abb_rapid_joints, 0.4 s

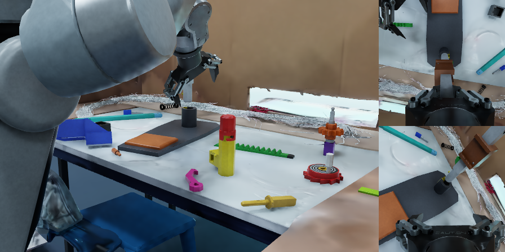R joints -70 64 8 122 -38 -33 -42, 416 -61 125, 63 39 -67, 78 -35 52, 101. L joints -31 -62 61 -103 22 2 87, 496 47 273, 33 8 -94, -26 96 -1, 24. Camera -270 -672 272, 71 66 -24, 68 -73 1
T_ROB_R: MoveAbsJ [-69.9,63.5,8.2,122.2,-38.5,-32.8,-42.5], vmax, fine, tool0;
T_ROB_R: g_MoveTo 101.0;
T_ROB_L: MoveAbsJ [-30.5,-62.2,61.1,-103.2,21.7,1.7,87.4], vmax, fine, tool0;
T_ROB_L: g_MoveTo 24.0;

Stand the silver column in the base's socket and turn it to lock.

T_ROB_L: MoveAbsJ [-34.6,-63.2,66.6,-102.4,19.7,2.7,83.5], vmax, fine, tool0;
T_ROB_L: g_MoveTo 0.0;
